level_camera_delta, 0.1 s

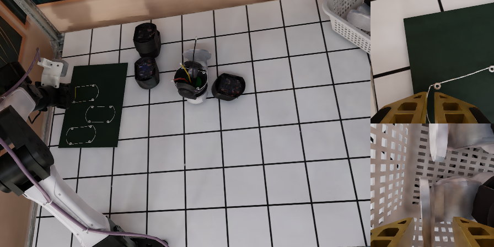R 421 790 449, -8 97 24, 63 -13 77, 34. L -525 849 490, 11 81 57, 97 3 -24, 4. Camera 877, -19 91 38, 98 20 0

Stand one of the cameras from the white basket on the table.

R496504498499499501499 L499462505508501503496
